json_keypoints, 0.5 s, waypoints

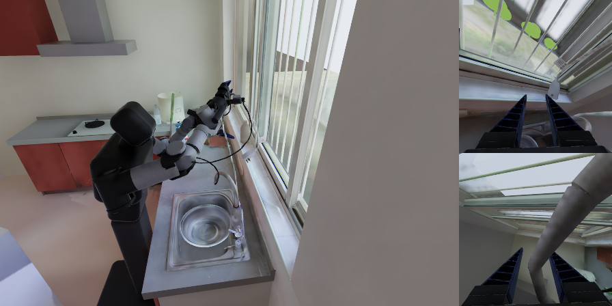R 510 314 731, 50 79 34, 18 29 -94, 53. L 520 299 427, 91 -35 -21, -18 -80 57, 42. Camera 381 -936 1048, 8 86 -51, 100 -10 0
{"right": {"points": [449.6, 218.9, 690.3, 503.4, 303.8, 765.4, 516.6, 324.8, 696.8]}, "left": {"points": [410.9, 341.1, 452.6, 514.6, 273.7, 444.7, 525.6, 323.4, 409.2]}}

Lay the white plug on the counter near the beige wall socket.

{"right": {"points": [450.2, 218.2, 690.1, 504.1, 303.2, 764.5, 517.2, 323.7, 697.1]}, "left": {"points": [507.4, 291.5, 464.3, 570.6, 186.0, 449.2, 600.4, 226.9, 414.1]}}
